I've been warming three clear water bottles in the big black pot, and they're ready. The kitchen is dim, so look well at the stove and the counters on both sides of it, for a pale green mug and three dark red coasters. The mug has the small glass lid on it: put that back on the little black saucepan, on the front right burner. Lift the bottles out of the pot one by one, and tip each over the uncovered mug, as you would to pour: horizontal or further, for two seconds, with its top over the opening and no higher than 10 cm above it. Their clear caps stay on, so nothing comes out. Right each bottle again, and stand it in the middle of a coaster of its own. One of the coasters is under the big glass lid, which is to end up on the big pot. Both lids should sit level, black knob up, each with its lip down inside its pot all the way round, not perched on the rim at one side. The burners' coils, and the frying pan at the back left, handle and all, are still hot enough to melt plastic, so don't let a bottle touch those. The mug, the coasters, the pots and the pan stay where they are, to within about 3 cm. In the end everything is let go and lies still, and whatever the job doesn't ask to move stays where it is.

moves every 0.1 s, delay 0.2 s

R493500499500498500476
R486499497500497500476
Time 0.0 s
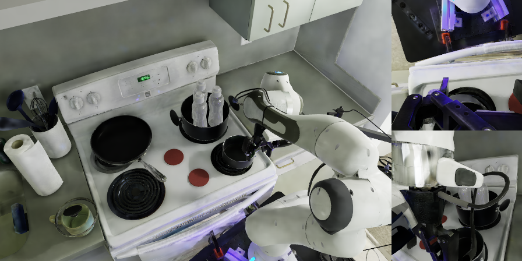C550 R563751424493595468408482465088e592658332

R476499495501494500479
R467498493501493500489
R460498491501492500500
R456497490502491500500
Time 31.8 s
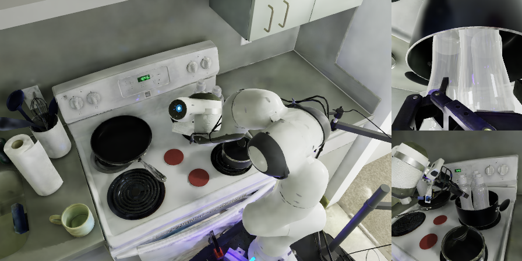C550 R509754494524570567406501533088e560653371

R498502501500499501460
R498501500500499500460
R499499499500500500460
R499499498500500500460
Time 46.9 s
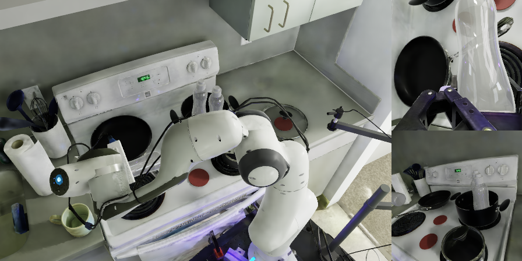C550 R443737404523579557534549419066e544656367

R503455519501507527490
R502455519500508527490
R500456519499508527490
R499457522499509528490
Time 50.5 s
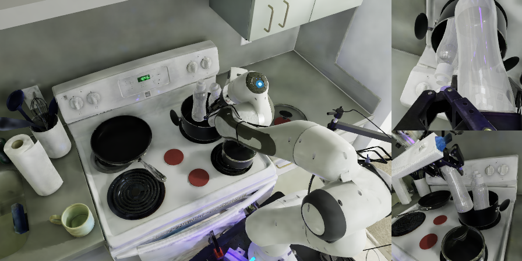C550 R527723475475579557423520439066e586657331

R527495542504500499490
R527494544504499499490
R526492547504499499490
R524491549503498500490
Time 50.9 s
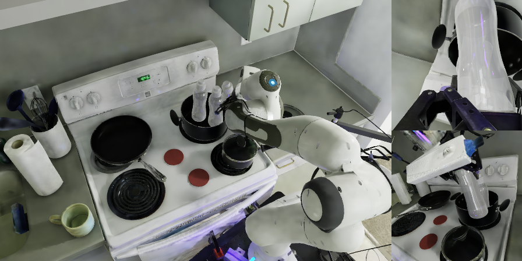C550 R539727482477579557421519441066e587655336

R522490550503498500490
R520491553504497500490
R519492556504497500490
R519493557505497500490
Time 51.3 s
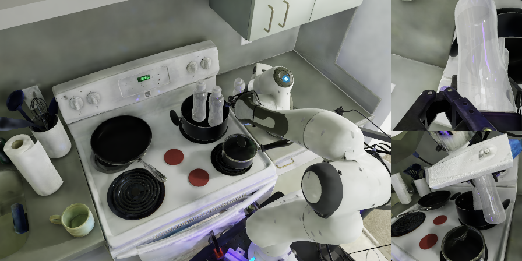C550 R551730489476579557421518442066e589654342

R515494559505498500490
R511494558505499500490
R505492552505499500490
R499489545505499499490
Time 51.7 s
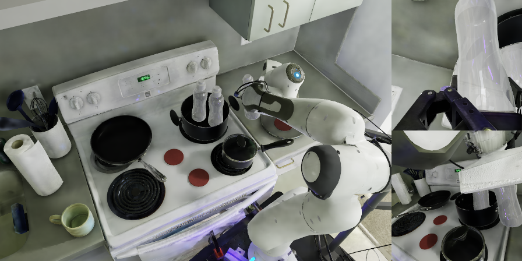C550 R559733499473578557421516441066e590653351

R496486539506499498490
R495485537506499498490
R495484537506500499490
R495485536505500499490
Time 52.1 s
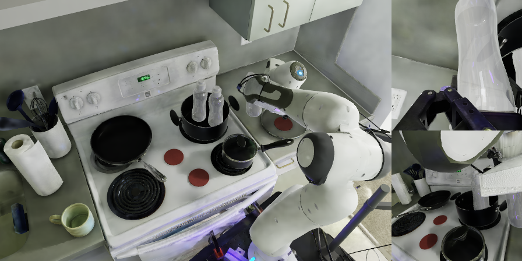C550 R563736506472577557420514442066e589653359

R495484535505500498490
R494483534505500498490
R494483533506500498490
R494483532506500498490
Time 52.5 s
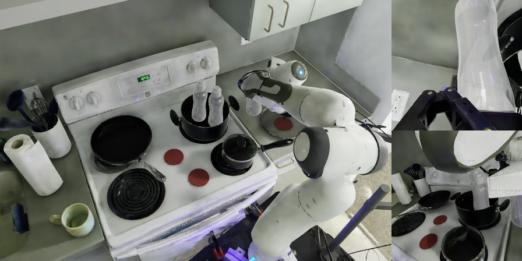C550 R564738509471577558419512443066e588653363

R494483532506500497490
R493481529506499497490
R492479527506499497490
R491478525506499497490
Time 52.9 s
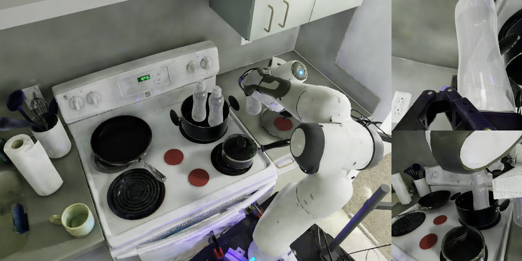C550 R565739512471576558418511444066e587653366

R491478523506499496490
R491478522505498496490
R490478522505498497490
R491480520505499497490
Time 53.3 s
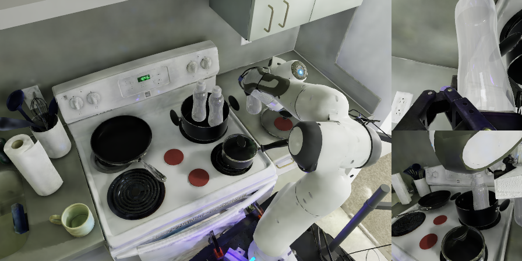C550 R565739513471576559418512445066e586653368

R494486515503499498490
R498492509
R501497503
R502500499
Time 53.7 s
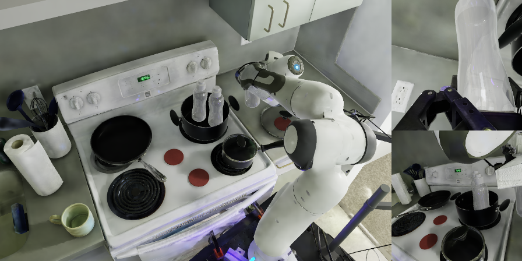C550 R562734518472574561419516444066e583652369

R501501497
R501501497
R501501497
R501501497
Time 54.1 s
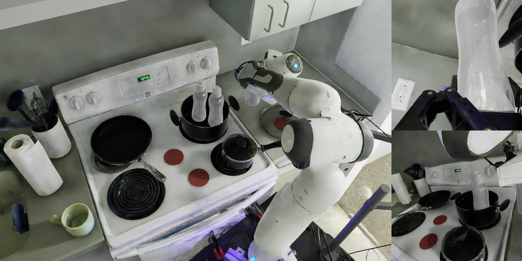C550 R562734519473574562419517444066e582652370

R501501497
R500501497
R499500497
R499500496
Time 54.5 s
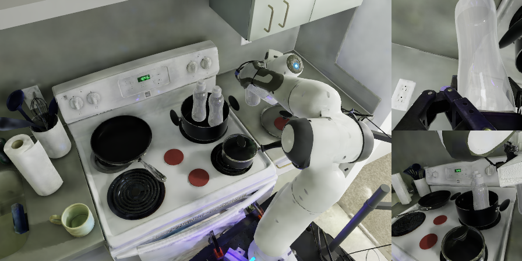C550 R563734519473574562419517444066e582652370

R498500496
R502504508500502502490
R505508520500503504490
R508511530500505506490
R509511540500505505490
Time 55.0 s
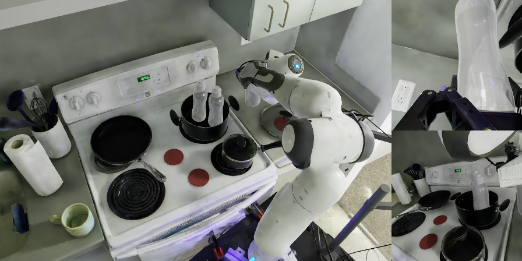C550 R563734519472574561418515445066e582652371

R508510545499505504490
R507510548499504503490
R507517546498503502490
R508525542497502501490
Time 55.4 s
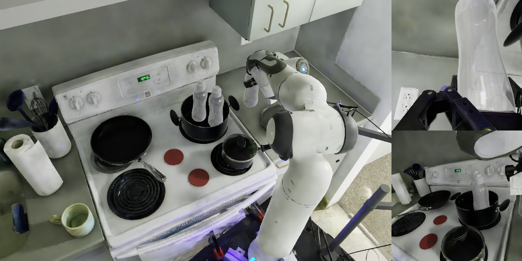C550 R565738525464570562415503447066e573654379

R508534532497502499490
R506537523498502497490
R504532516499502497490
R502527512499501497490
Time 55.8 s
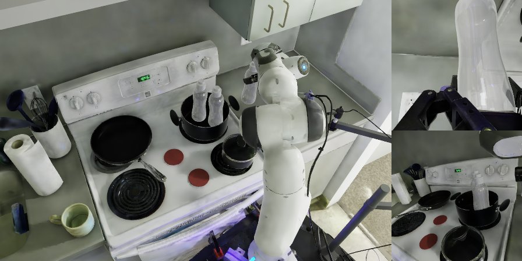C550 R566744534461569561415498448066e558658390

R502521510
R503516509
R504515508
R504514507
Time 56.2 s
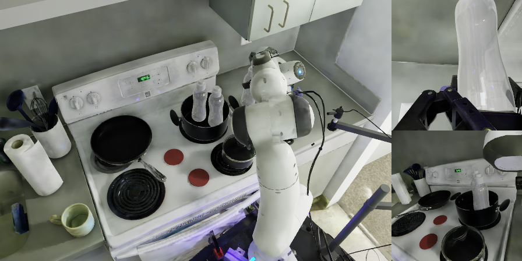C550 R566752535463570560414499448066e554661395

R503513507
R503513507
R503513507
R503512507
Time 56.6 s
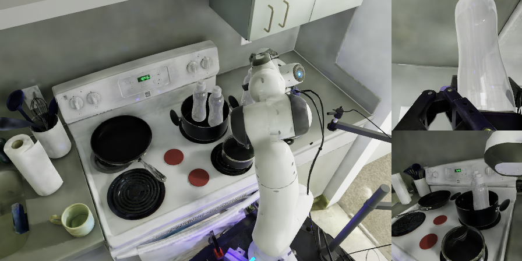C550 R566754535463570560414499448066e553662396

R503511506
R503509506
R503508506
R503507506
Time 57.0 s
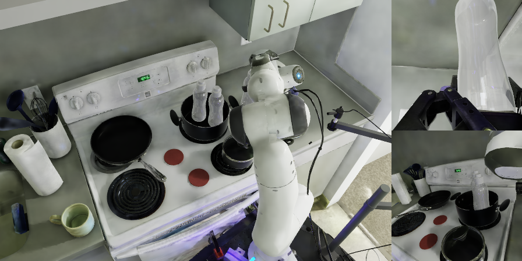C550 R566756536463570560414499448066e553663397

R503506506
R503506506
R503505506
R502505506500501499523
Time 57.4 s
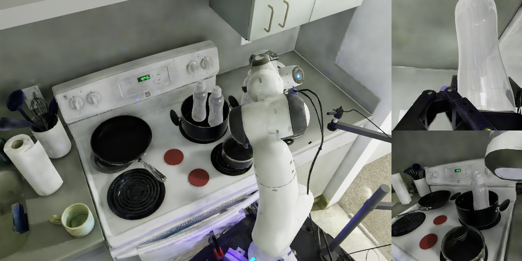C550 R566757536463570560414499448066e552663397

R502504505500501499523
R501503503500501499523
R501503500499501499516
R501503499499501500508
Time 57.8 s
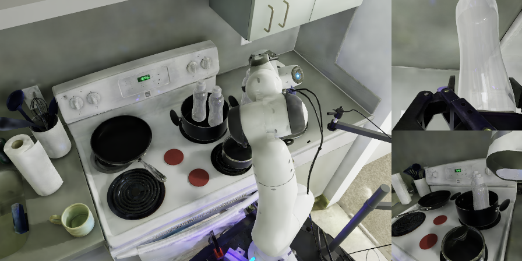C550 R567757537464570561414500449076e552664399

R501502498
R500501498
hold
hold
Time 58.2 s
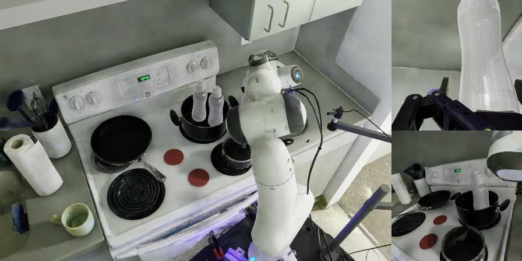C550 R567758537464571561414500449089e551665399

hold
hold
hold
hold
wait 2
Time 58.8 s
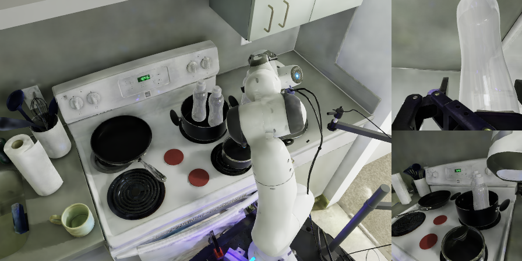C550 R567758537464571561414499449089e551665399

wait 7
R503493494
R505488490
R510479482
R514471475
R513468466500498502500
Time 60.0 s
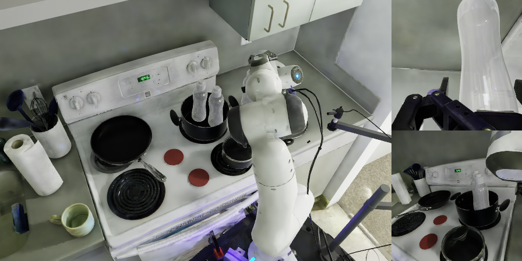C550 R568757536465571561413500450089e553663397

R509468459501497504500
R500472454501496505500
R492475451501494506500
R482478452501493507500
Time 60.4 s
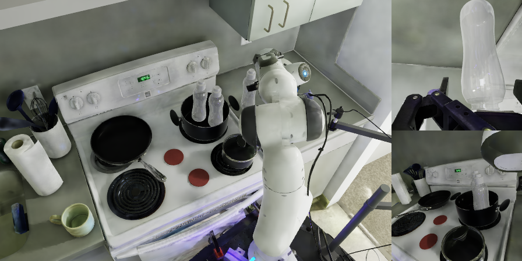C550 R573748528465571561414501449089e563657387

R475479453501492508500
R470480455501492507500
R467480457501492505500
R467481459501493503500
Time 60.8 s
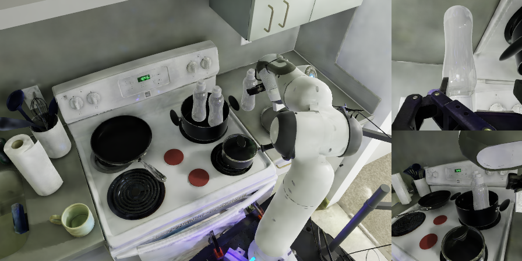C550 R568743517460570559417499445089e578653375

R469483461501494502500
R471486462500495500500
R472489462499495499500
R474491463499496498500
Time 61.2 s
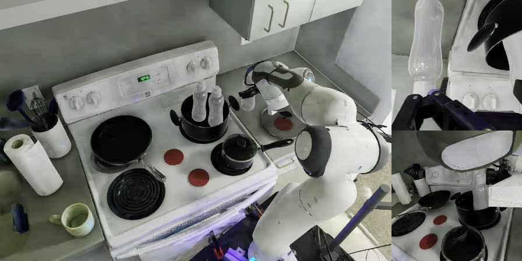C550 R557737507453568556421497438089e590653363

R477493465499497498500
R485497472
R490500476498499499500
R493502480497500499500
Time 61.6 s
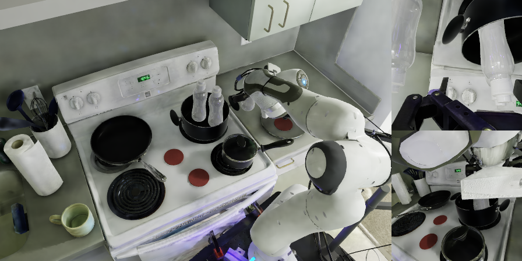C550 R547732497451568555425499434089e593654353

R495503482497500498500
R496504485497500498500
R498506489497500499500
R500507491497501499500
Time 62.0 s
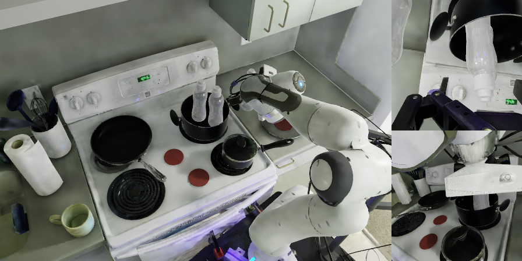C550 R542730491451568554426500433089e594655348

R501507492496501499500
R501507492496501498500
R500507492497501498500
R500507491496501499500
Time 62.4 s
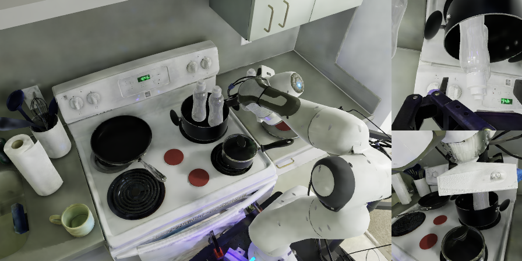C550 R540729489451568554427501432089e594655345

R502508493496501499500
R504509495496501499500
R505509497497501499500
R506510498496501499500
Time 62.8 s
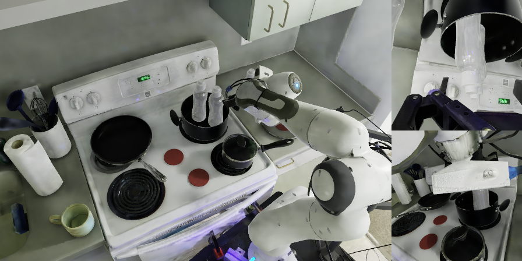C550 R538728487451569554427502432089e594655344

R506510499496501499500
R505509499497501500500
R503507499
R501505500
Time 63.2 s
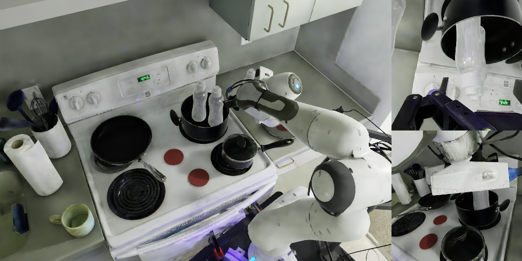C550 R539729487452569554426501433089e594655343

R500503501
R500501502
R500500502
R500499502
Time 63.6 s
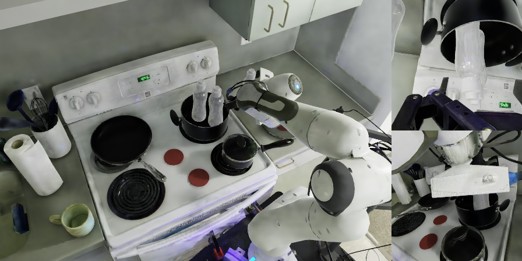C550 R539731486452571553426500433089e594655343

R500498503
R500497502
R499497502
R499498502
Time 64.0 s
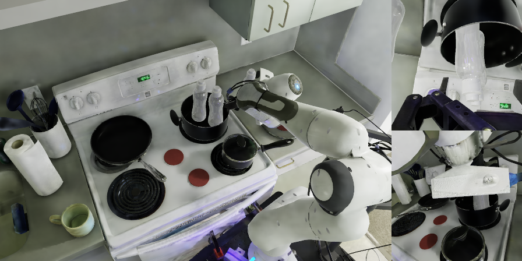C550 R540731486452571552426500433089e593655343

hold
hold
hold
hold
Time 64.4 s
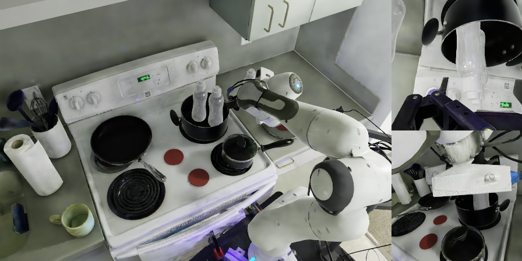C550 R540730487452571552426500433089e593655344

hold
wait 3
R497505503
R494509507
R489517513
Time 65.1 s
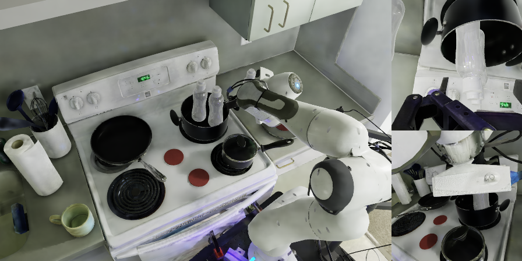C550 R540731487452571552426500433089e593655344

R486523520
R484527525
R484530528
R484530529502501497500
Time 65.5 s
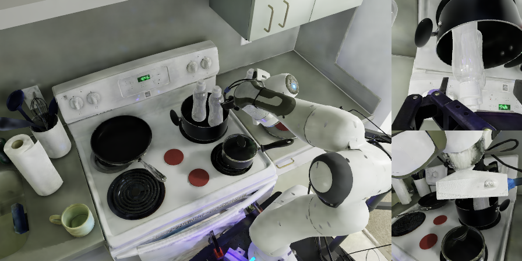C550 R536735488450571551427497432089e593654350

R485530529502501497500
R486528528502502497500
R489524526502502497500
R492520523503502497500
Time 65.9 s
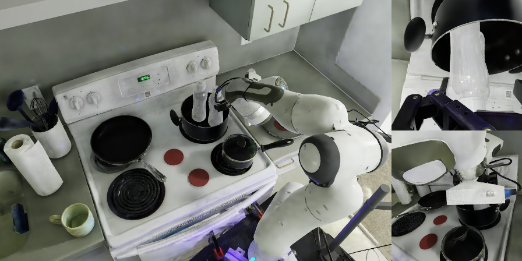C550 R530744495450571550427497431089e589653362

R495516520503502497500
R497513517503502498500
R499511514502502498500
R500510511502502498500
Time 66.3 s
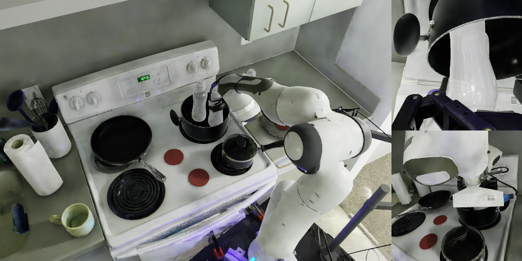C550 R526750500450571550427497431089e582652371

R499509509502502498500
R499509508
R499509507
R500508506
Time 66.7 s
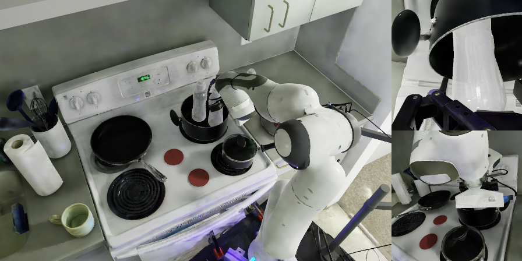C550 R524752503451570551427499432089e577652374

R500508504
R501506503
R502504502
R503503501
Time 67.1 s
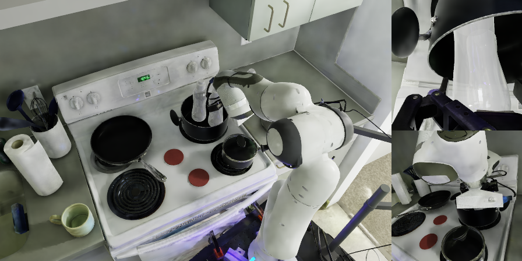C550 R523753504452570552426500432089e573653376

R503503500
R503503499500500500460
R502503499500500500460
R501502499500500500460
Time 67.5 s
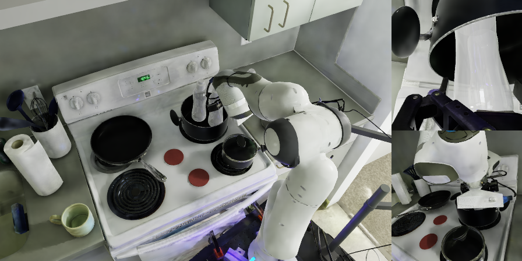C550 R524754505452570552426500433087e572653376

R501502499500500500460
R501501499499500500460
R501501499499500500460
R501501499499500500460
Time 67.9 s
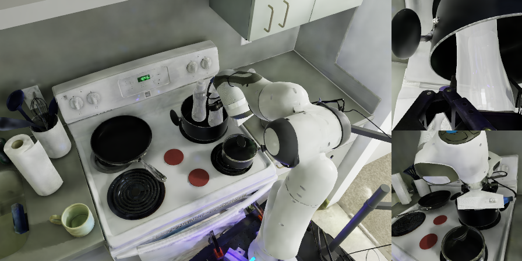C550 R524754505452570553426500433067e572653376

hold
hold
hold
hold
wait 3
